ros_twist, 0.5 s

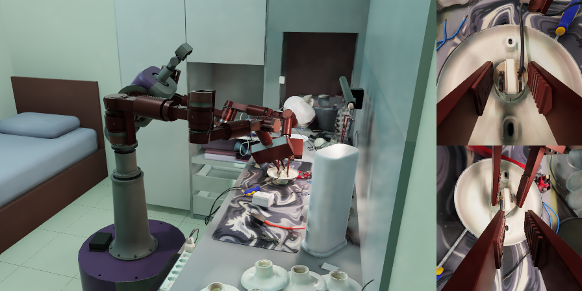R 736 -109 101, 38 48 -79, 92 -13 37, 18. L 751 -62 57, -8 -71 -70, -99 11 0, 33. Base. Camera 618 -1658 754, -9 93 -34, 99 10 0

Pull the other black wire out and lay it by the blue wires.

right_twist: {linear: {x: -0.018, y: 0.002, z: 0.000}, angular: {x: 0.01, y: -0.03, z: 0.04}}
right_gripper: {position: 0.018}
left_twist: {linear: {x: 0.000, y: 0.000, z: 0.000}, angular: {x: 0.00, y: 0.00, z: 0.00}}
left_gripper: {position: 0.000}
cmd_vel: {linear: {x: 0.000, y: 0.000}, angular: {z: 0.000}}
